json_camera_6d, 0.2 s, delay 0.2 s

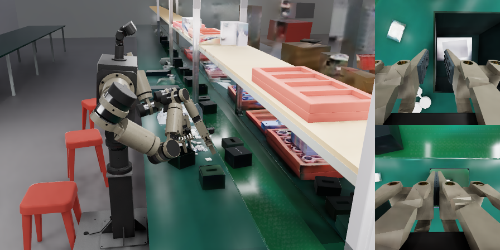R 121 123 1709, 43 82 37, 14 34 -93, 0. L 2 130 1946, 23 97 4, -79 21 -58, 23. Camera 858, 0 -94 -34
{"right": {"position": [0.121, 0.123, 1.709], "rotation": [0.889, -0.456, -0.033, 0.141, 0.342, -0.929], "gripper": 0.000}, "left": {"position": [0.002, 0.130, 1.946], "rotation": [0.574, -0.101, -0.812, -0.785, 0.212, -0.582], "gripper": 0.023}}

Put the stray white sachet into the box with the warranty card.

{"right": {"position": [0.121, 0.123, 1.709], "rotation": [0.889, -0.457, -0.032, 0.141, 0.340, -0.930], "gripper": 0.000}, "left": {"position": [0.026, 0.069, 1.919], "rotation": [0.467, -0.117, -0.876, -0.860, 0.171, -0.481], "gripper": 0.042}}
